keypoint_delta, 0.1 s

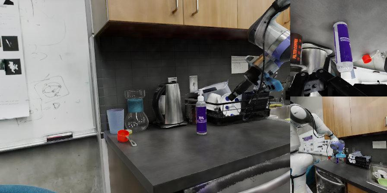R 361 127 842, -69 70 20, -36 -9 -93, 88. Camera 291, -1 11 99, 100 6 0

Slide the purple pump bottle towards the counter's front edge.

R495513521483484505496495499
